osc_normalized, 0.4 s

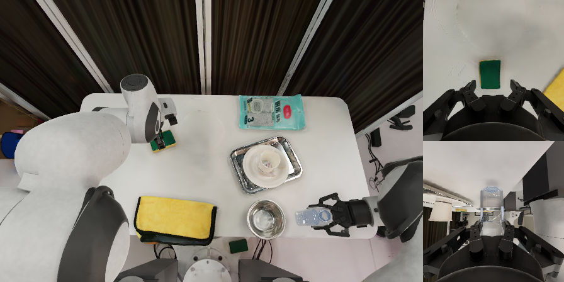R 256 -346 103, -9 94 -33, -100 -9 -1, 48. L 549 196 80, -3 1 -100, -93 -38 2, 85. Camera 189 -5 896, 39 0 -92, 1 -100 1

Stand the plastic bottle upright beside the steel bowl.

[-0.003, -0.001, -0.015, 0.000, 0.000, 0.000, 0.81, 0.003, 0.001, 0.001, 0.005, 0.001, 0.000, -1.00]
